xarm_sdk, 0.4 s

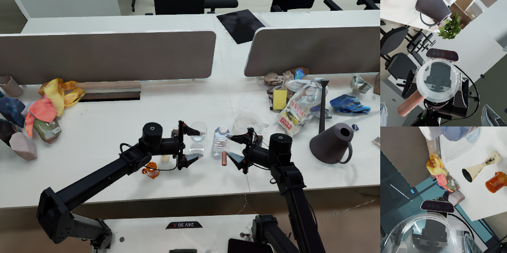R 255 -170 291, 57 74 -35, -56 3 -83, 58. L 255 -76 298, 14 -97 -20, 66 -6 75, 77. Camera -115 -13 983, 55 -3 -84, -4 -100 1
right.set_servo_cartesian([255.3, -169.6, 290.7, -113.2, 25.7, -47.8])
right.set_gripper_position(566)
left.set_servo_cartesian([255.5, -75.8, 297.5, 105.0, 38.8, 17.9])
left.set_gripper_position(747)

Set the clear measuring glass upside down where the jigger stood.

right.set_servo_cartesian([256.3, -169.8, 290.1, -113.2, 25.7, -47.9])
right.set_gripper_position(423)
left.set_servo_cartesian([256.2, -81.9, 296.7, 105.1, 38.8, 18.1])
left.set_gripper_position(758)
